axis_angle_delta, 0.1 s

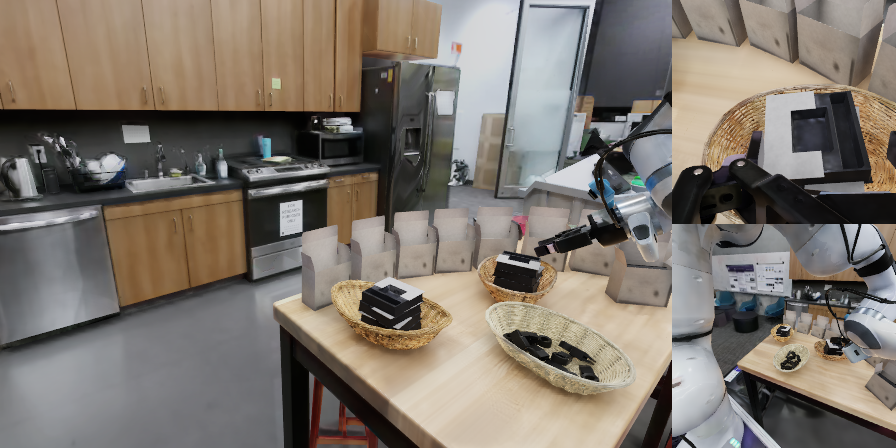R 544 -257 116, 71 47 -53, 46 -87 -15, 88. Camera 77 516 423, 84 -45 -31, -47 -88 1

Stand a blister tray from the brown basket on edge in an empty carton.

position: 0.3 -0.1 -1.6; rotation: -0.67 -0.52 0.53 0.6
